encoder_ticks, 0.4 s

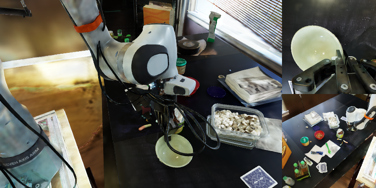R joints 3 7 -22 -152 -38 154 31, 384 -161 84, -8 -28 -96, 23 93 -29, 6. Camera 148 -411 553, 39 66 -64, 85 -53 -3
2081,2125,1801,321,1612,3805,2406,6

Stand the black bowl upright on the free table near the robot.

2077,2183,1797,351,1597,3831,2436,0
